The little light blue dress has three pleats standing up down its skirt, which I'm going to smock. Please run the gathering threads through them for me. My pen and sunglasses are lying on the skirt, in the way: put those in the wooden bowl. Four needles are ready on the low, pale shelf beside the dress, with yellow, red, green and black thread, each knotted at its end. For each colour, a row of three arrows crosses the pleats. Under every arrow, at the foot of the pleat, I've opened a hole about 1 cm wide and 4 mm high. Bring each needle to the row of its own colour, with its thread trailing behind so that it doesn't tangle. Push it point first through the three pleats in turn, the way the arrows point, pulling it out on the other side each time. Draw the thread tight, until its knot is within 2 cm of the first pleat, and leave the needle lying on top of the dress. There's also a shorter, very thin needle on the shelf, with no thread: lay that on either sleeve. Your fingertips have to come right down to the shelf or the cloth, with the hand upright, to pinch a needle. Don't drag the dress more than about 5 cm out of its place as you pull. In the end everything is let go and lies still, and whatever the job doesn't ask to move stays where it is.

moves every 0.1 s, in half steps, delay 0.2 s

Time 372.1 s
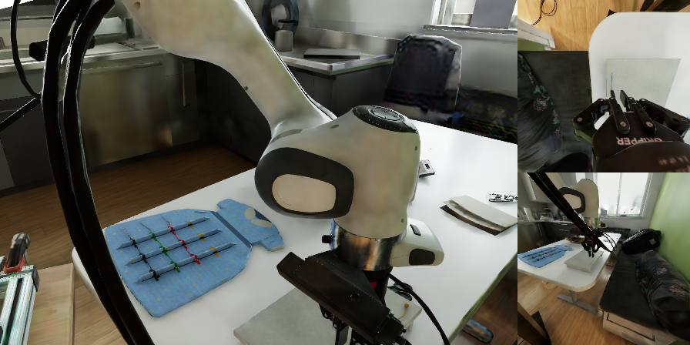C526 R534623351499600501434499575020e444484363

R520534496
R521534497
R521536497
R520536496
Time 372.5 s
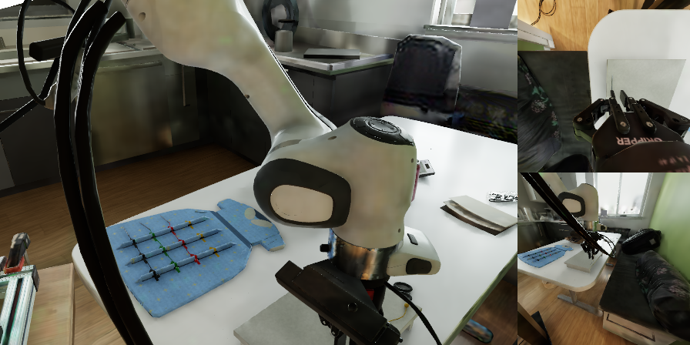C526 R534626351499600501434499575020e446485363

R522532495
R523526497
R523522497
R524518498
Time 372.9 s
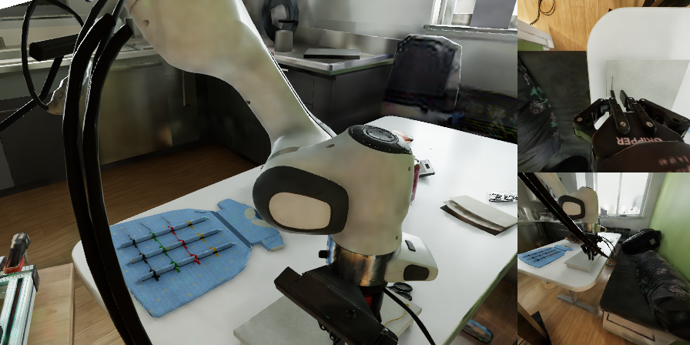C526 R533628351499600501434499575020e447486363

R523518497
R523518497
R519518497
R514514497
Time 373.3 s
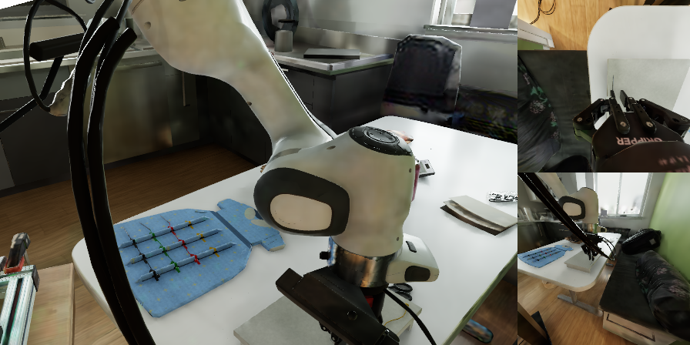C526 R534629351499600501433499574020e447487363

R508508498
R504502500
hold
R498494501
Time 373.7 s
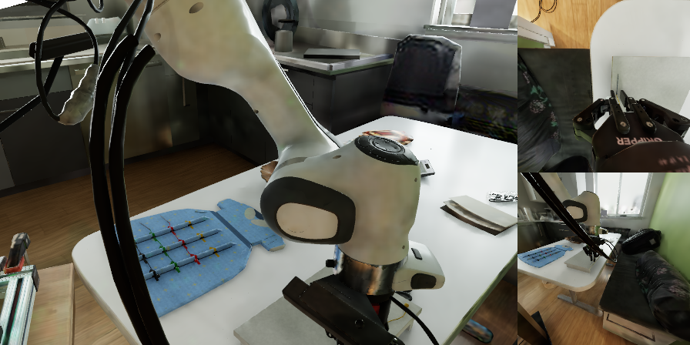C526 R536631350500600500433500574020e449489364

R496494502
R496496500
R496496500
R496496500
R496496500
R496496500
R496496500
R496496500
R496496500
R495496503
R494496501
R494498501
R496498500
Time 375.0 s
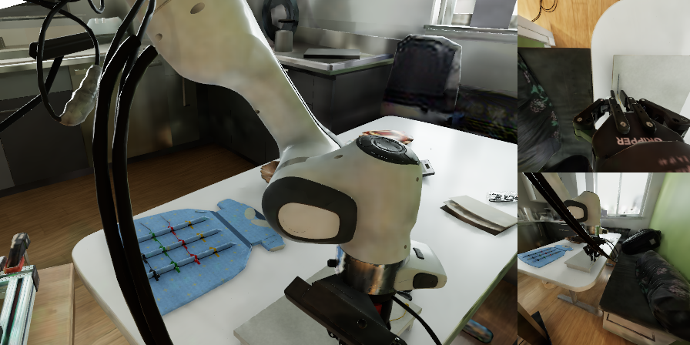C526 R537631351500600500433500574020e450489364

hold
R498504501
R498508501
R499510503
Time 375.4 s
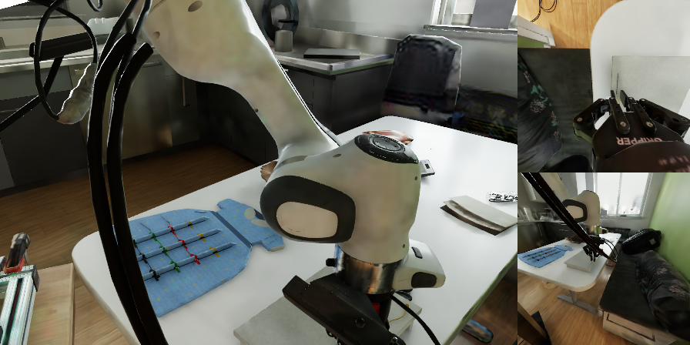C526 R536631351500600500433500574020e449489363

R503512501
R504510500
R505510497
R505510497
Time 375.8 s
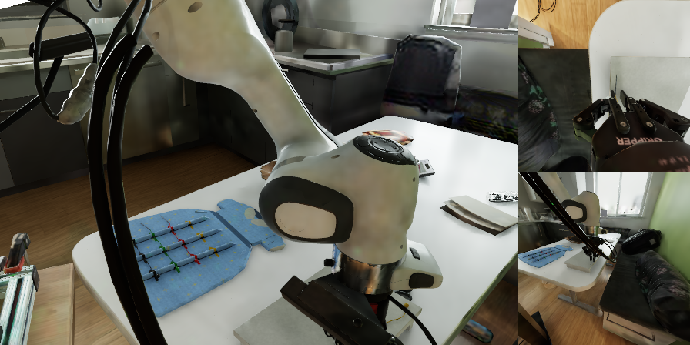C526 R536631351500600501433499574020e449489364

R505508497
R505508497
R508508498
R508508498
R505508497
R505508497
R505508497
R504506500
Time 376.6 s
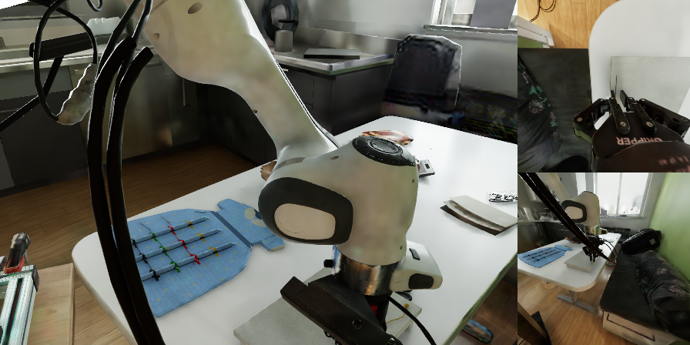C526 R536632351500600501433499574020e449489363

R504504500
R504502500
R504502500
R504502500
R504502500
hold
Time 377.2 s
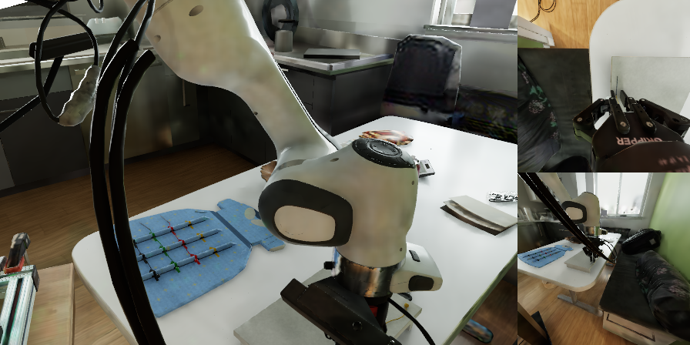C526 R536632351500600500433500574020e450489363

hold
hold
hold
hold
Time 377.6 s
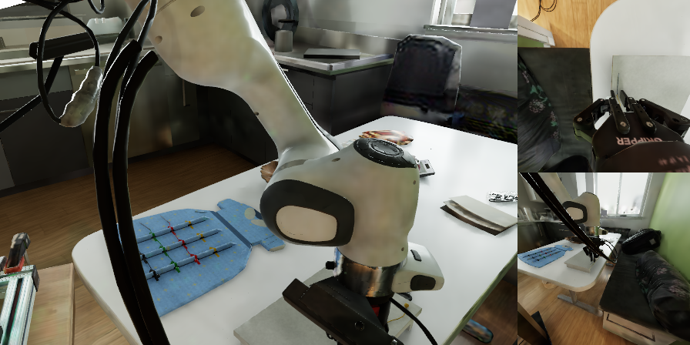C526 R537632351500600500433500574020e450490364

hold
R497502499498500501492
R497502499498500501493
R497502499498500501494
R494502501
R494502501
R494502501
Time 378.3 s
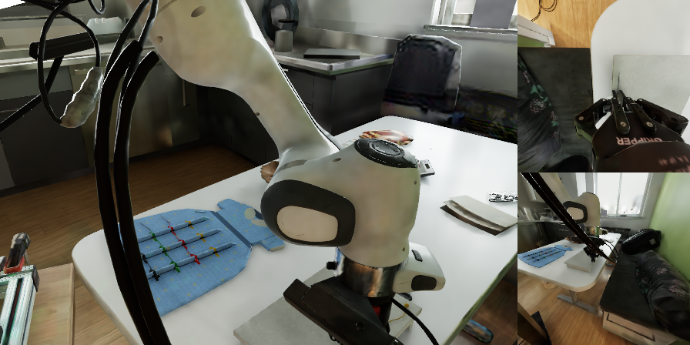C526 R537632351501600500433500574013e450490364

R494502501
R494502501
R494502501
R494502501
R494502501498500501494
R494502501498500501494
R494502501
R494502501
R494502501
R494502501
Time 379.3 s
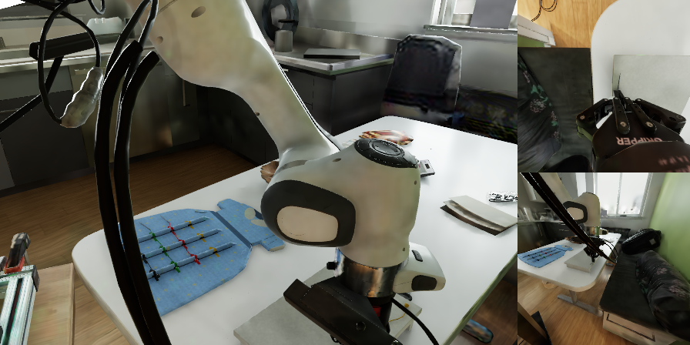C526 R537632351501600500433500574006e450490364

R494502501
R494502501
R494502501
R494502501
R494502501499500503494
R494502501499500503494
R494502501499500503495
R495502503
R495502503
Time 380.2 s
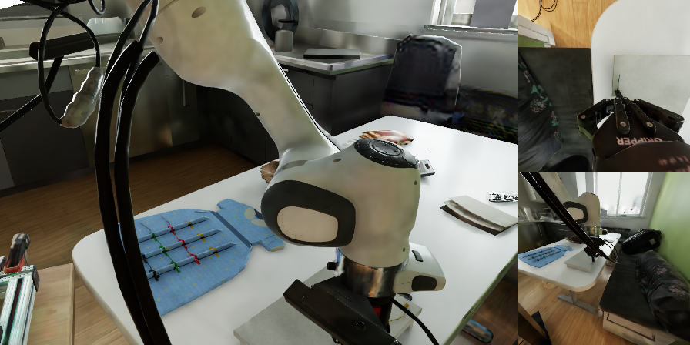C526 R537632350501600500433500574002e450490364

R495502503
R495502503
R495502503
R495502503
R495502503
R495472503
R495444503
R499394507499516503499
R506348511500532500499
R507306517500550500499
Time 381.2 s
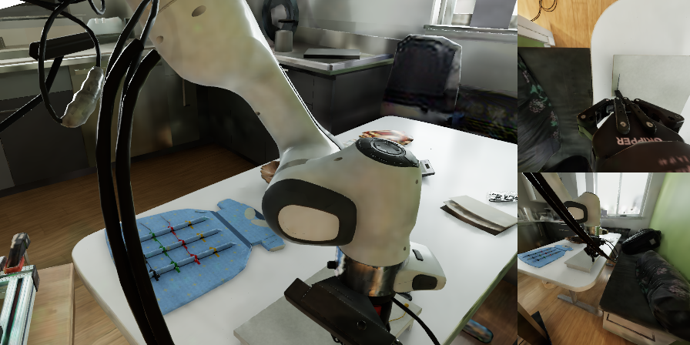C526 R537631351500600500433500574002e449489364

R504286520502562499499
R488284529503570501499
R476294536501572502499
R433348566501582502499
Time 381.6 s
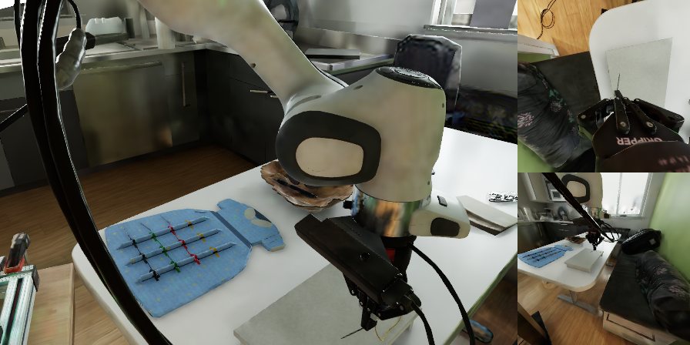C526 R541608353501600499452501588002e440481363

R400398593501592502499
R366452614501598502499
R345488621501602502499
R342504616501600502499
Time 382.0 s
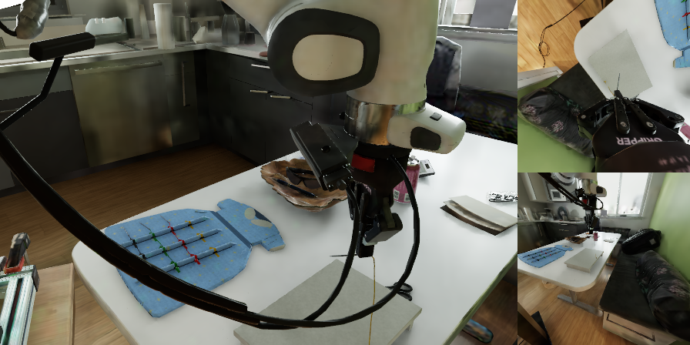C526 R537587364501600500492500600002e428472360

R377502576502574499499
R380502577503574496499
R384520579503574496499
R377540596503576496499
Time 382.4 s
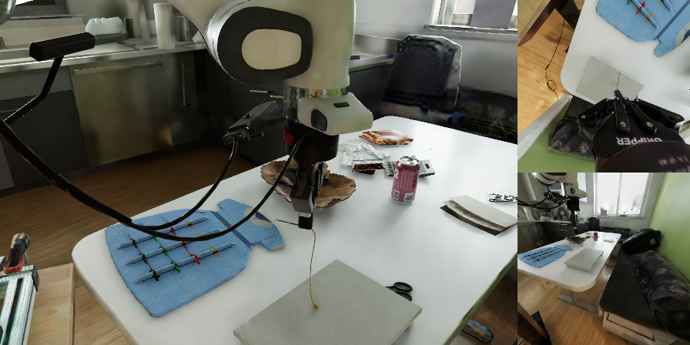C526 R519589383498600498537502593002e418468358

R384576600503560496499
R398602592503546496499
R414624581501536497499
R428640573502534499499
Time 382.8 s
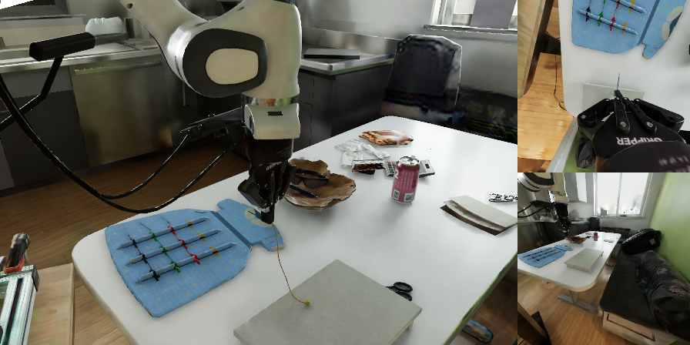C526 R504598398499600499566501575001e414467359

R438648575500532500499
R444652576499530498499
R451638572499526498499
R458622566499522498499
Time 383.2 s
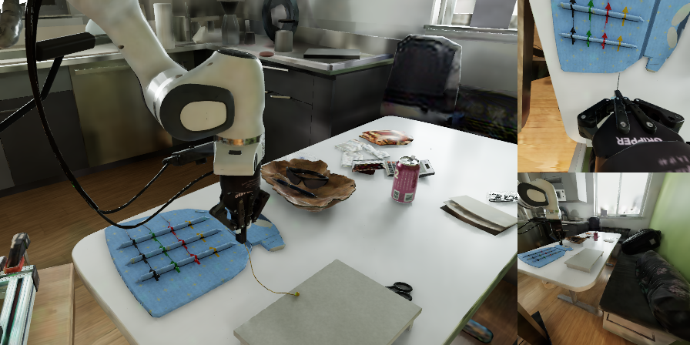C526 R492619410499600500577501564001e418472371

R473588556501516497499
R485560547502512499499
R497526531502508499499
R504504520504506498499
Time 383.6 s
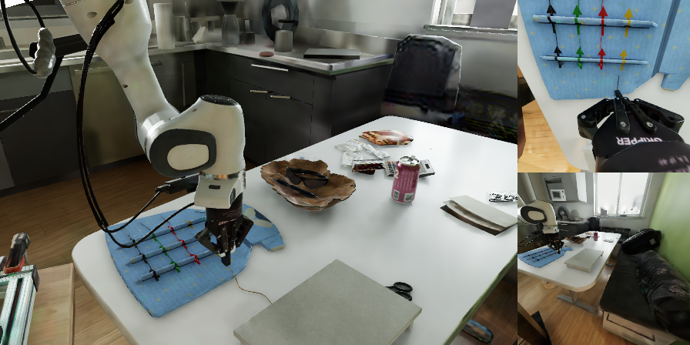C526 R484638419499600498582502557001e424481385

R507490512504506498499
R500500500500500500499
hold
hold
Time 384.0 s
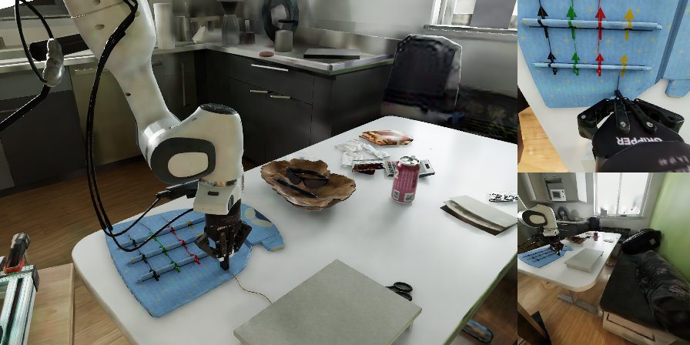C526 R484642421499600498582502557001e425484388

hold
R500494500502502499499
R500488500504504498499
R505484504504504498499
R507482508
R507482508
R505484509
R505486509
R502488508
R502490508
R501490506
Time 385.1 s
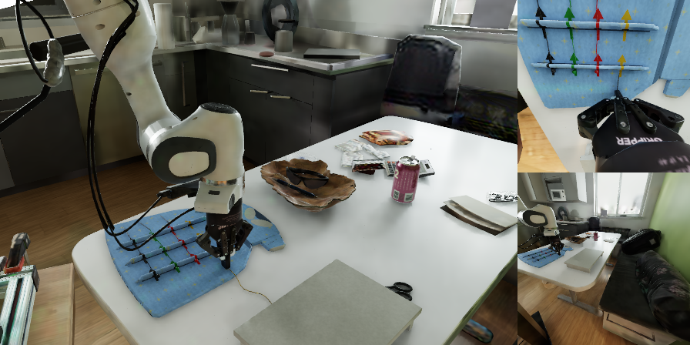C526 R484642422499600498582502557001e425484388

R501490506
R501488506
R502488508
R501488506
R500488504
R497490504
R496490502
R496492500
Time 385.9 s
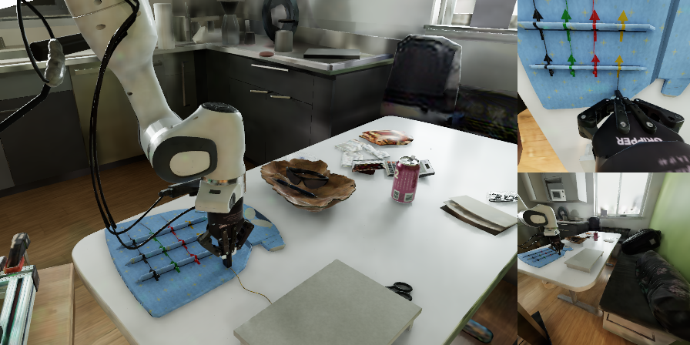C526 R485641422500600499583501555001e426484388

R496494497
R495496496
R494498494
R494500494
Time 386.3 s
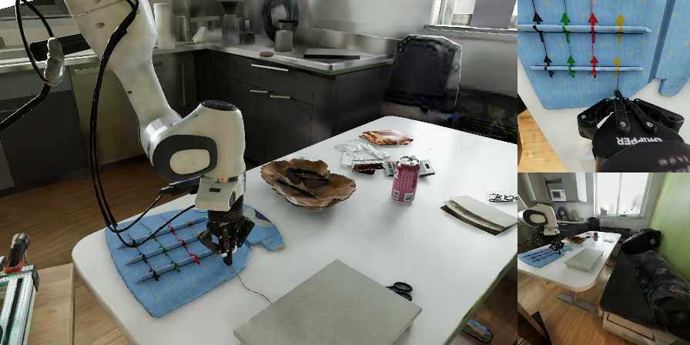C526 R485640423500600500583500555001e425484388

R495500496
hold
hold
hold
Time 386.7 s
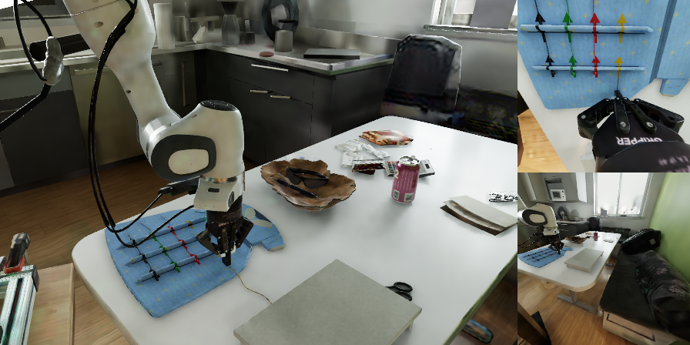C526 R485640422500600500584501555001e425484388

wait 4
R502504499
R503510501
R503512501
R503516501
R504516500
R504514500
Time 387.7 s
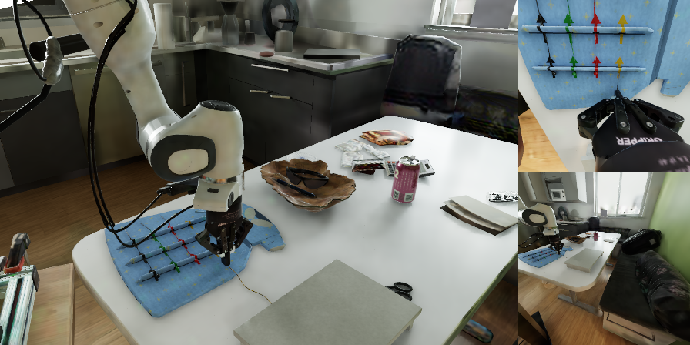C526 R484640423499600500584501555001e425484387

R506514499
R506514499
R506514499
R506514499
R504514500
R504512500
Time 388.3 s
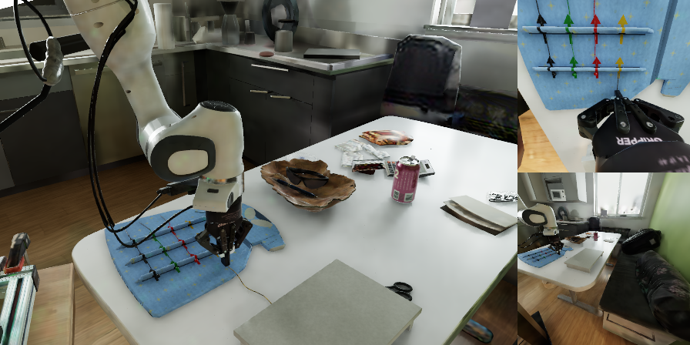C526 R484641422499600500584501555001e425484387

R505508502
R506504503
R505502504
R504502503
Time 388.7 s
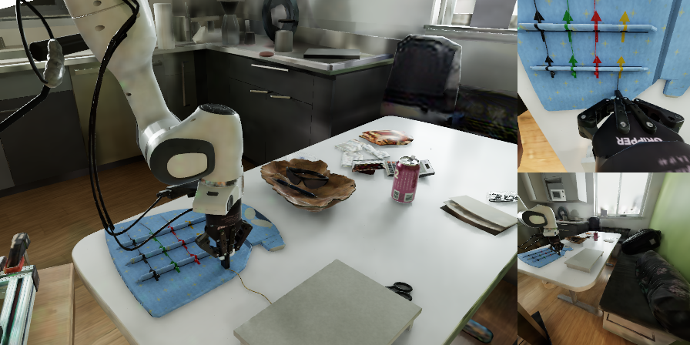C526 R484642422500600500584501555001e426485388

R504502503
hold
hold
hold
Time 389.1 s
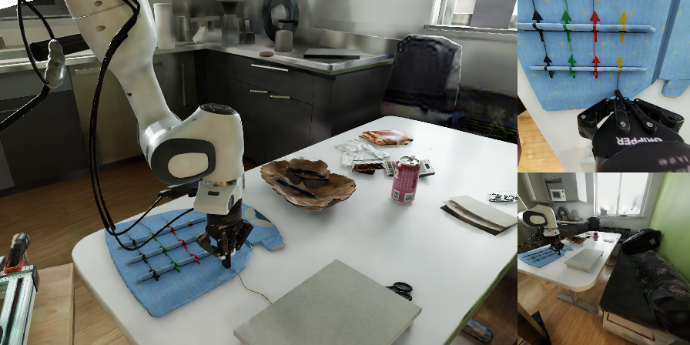C526 R485642423500600500583500555001e426485388

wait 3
R499504498
R500504500
R496504502
R496506505
R492506511
R488506516
R484506520
R479506525
R476506527
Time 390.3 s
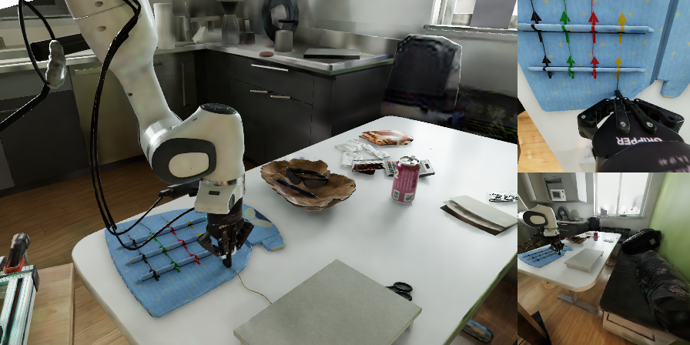C526 R485642423500600500583500555001e426485388

R473506526
R471506527
R470506525
R472506524
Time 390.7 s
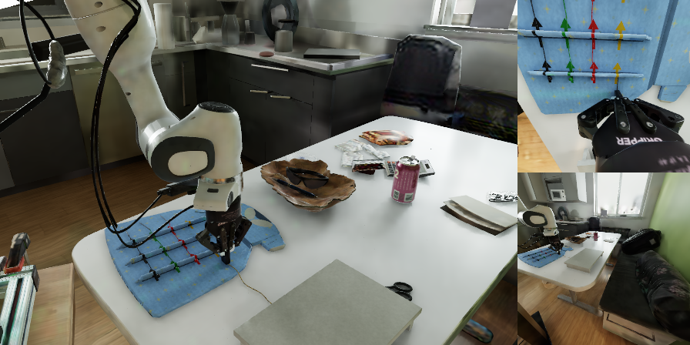C526 R484642426500600500582499557001e425485389

R473506522
R476506518
R476504518
R475502521
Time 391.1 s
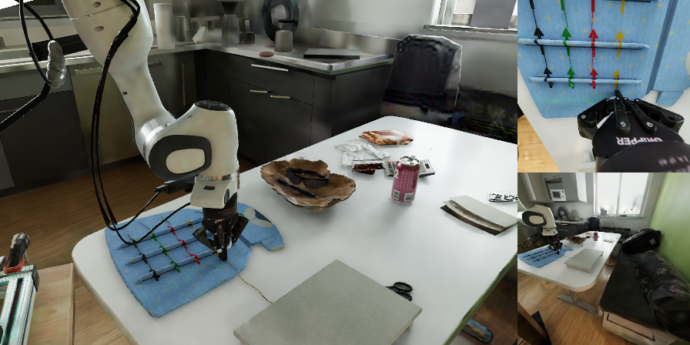C526 R482642429500600501582499557001e424485390

R475502521
R477502517
R481502511
R485502506
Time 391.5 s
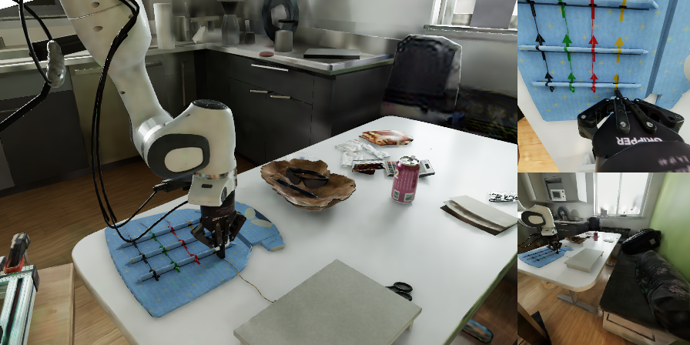C526 R481642431501600501582499557001e424485391

R486502503
R486502503
R486502503
R486502503
R486502503
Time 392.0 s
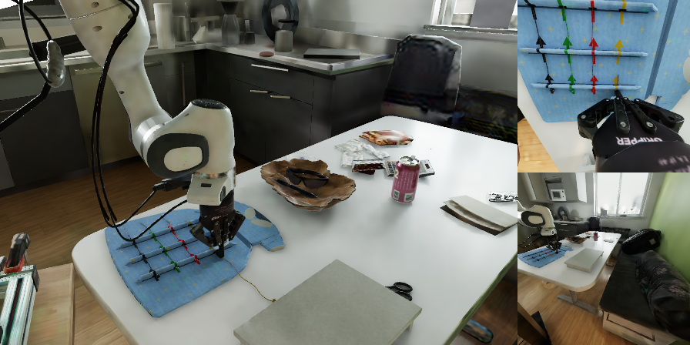C526 R480642431501600501582499557001e423485391

R486502503
R486502503
R486502503
R494498501496502502514
R499496498
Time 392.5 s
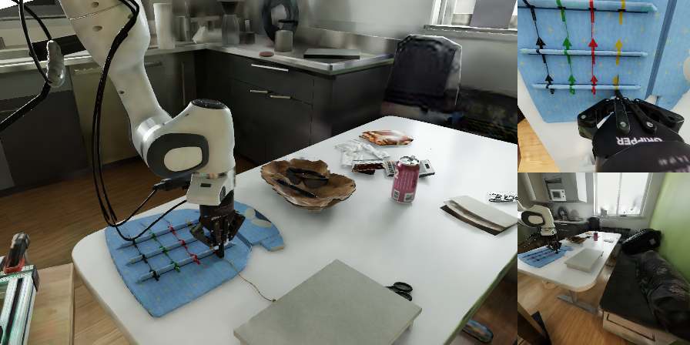C526 R480642431501600501583499556001e423486391

R502492495496502502507
R502488487
R501474486496502502505
R503458485498502501510
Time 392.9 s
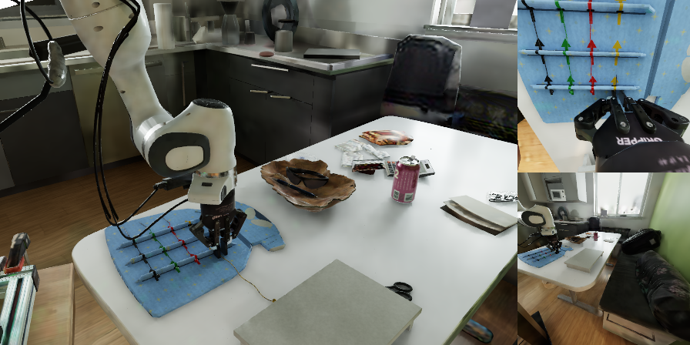C526 R481642432500600501583499556013e423486391

R498446492498502501508
R487436498
R469442522
R455452538
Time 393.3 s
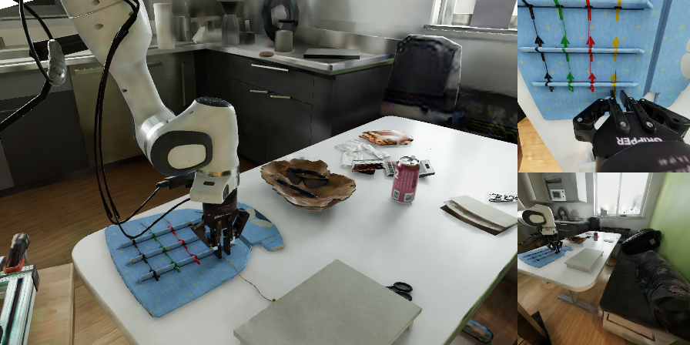C526 R482640431500600500583500555020e423485391

R449464544
R456476536
R467484527
R483496511
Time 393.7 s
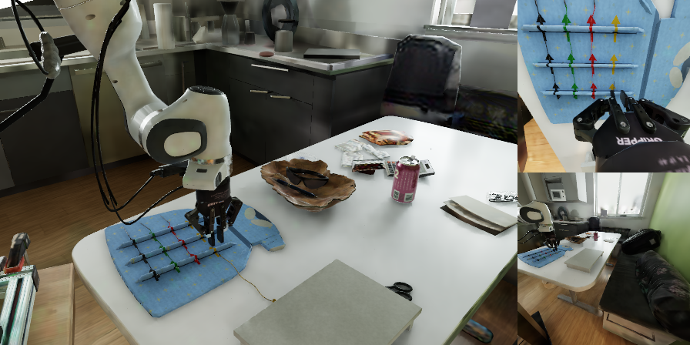C526 R477637438500600501583500555020e419483391

R493504499
R499506494
R501508493
R504508495
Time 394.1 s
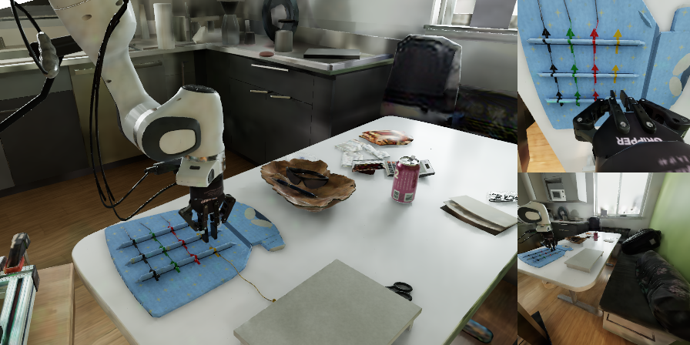C526 R474637441500600501583500555020e418483392

R504506495
R507506496
R511506494
R509502495
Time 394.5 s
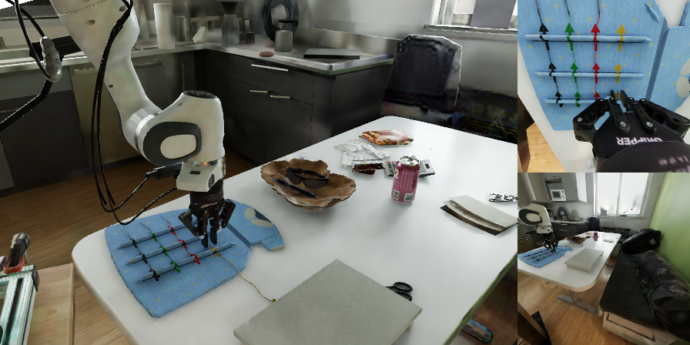C526 R473640439499600499583501555020e419485393

R508496498
R505492502
R504490503
R503490501
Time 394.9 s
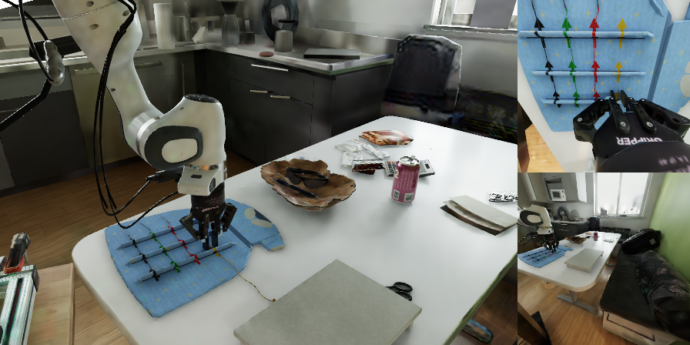C526 R474642439499600499584502555020e420486394

R503490501
R502490499
R502492499
R499492498
R497492499
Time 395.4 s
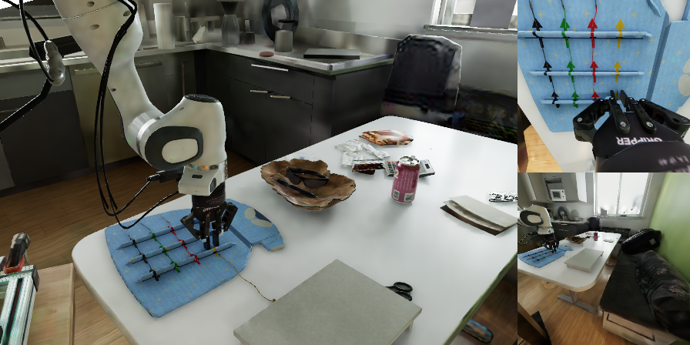C526 R475642439499600500584501555020e420486394

R496492497
R496492497
R498494496
R497496495
R496498493
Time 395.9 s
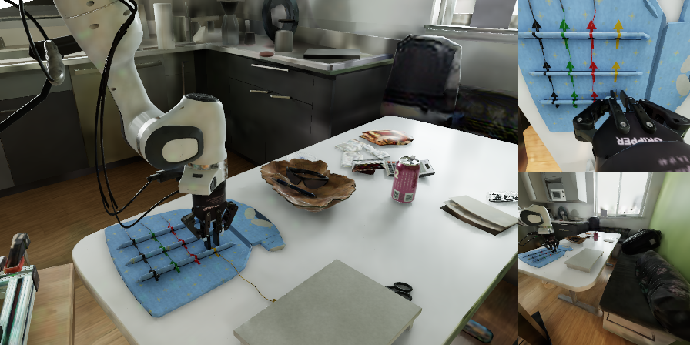C526 R475641440500600500584500554020e420486394

R496498493
R498500496
R499500498
hold
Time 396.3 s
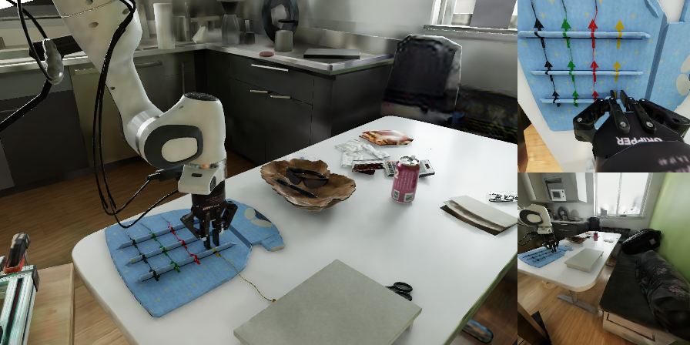C526 R475641439500600500584500555020e420485393

hold
R500504500
R501508502
R501510502
R501514502
R501514502
R503512501
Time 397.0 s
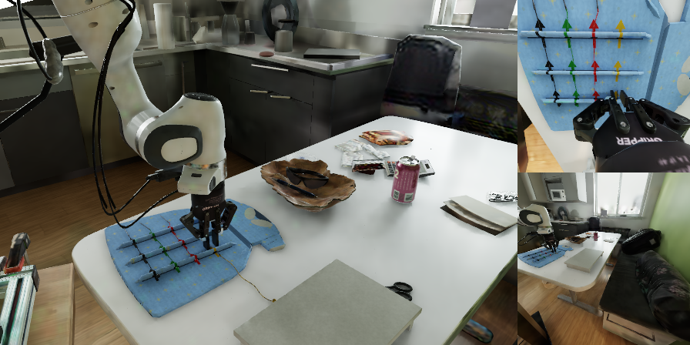C526 R474641439499600500584500555020e420485393

R503512501
R504512503
R504512503
R504510503
R506508503
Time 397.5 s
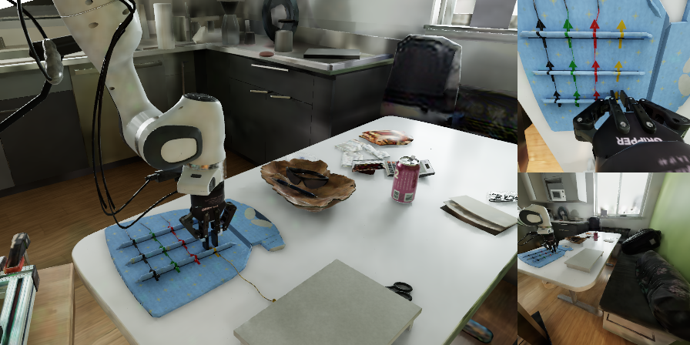C526 R474641438499600500584501555020e420485393

R505506504
R505504504
R505504504
R505504504
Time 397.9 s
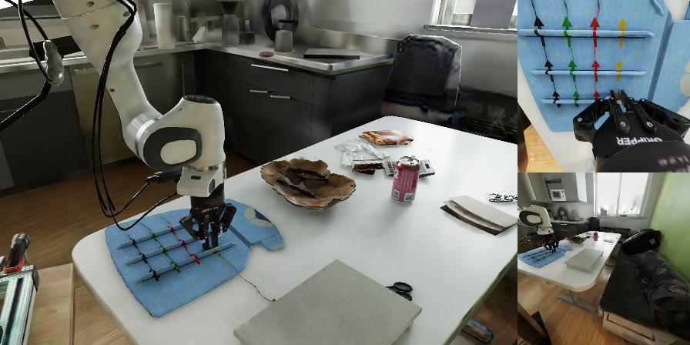C526 R474642438500600500584501555020e420486393

R502504504
R501504502
hold
hold
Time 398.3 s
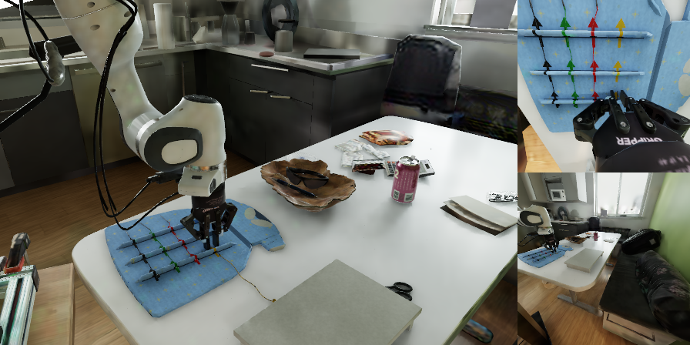C526 R475642439500600500584500555020e420486393

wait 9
R500504500500500500493
R500504500500500500493
R500504500500500500493
R500504500
R500504500
R500504500
